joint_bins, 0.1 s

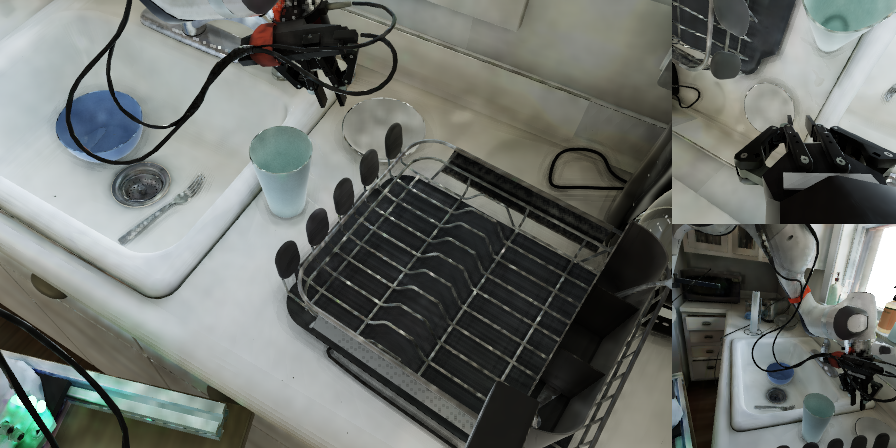R joints -31 21 3 -115 -28 141 -7, 538 -334 92, -1 -30 -95, -2 95 -30, 28. Camera -128 -498 756, 54 13 -83, 23 -97 0

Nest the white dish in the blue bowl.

129 128 128 128 127 128 128 80
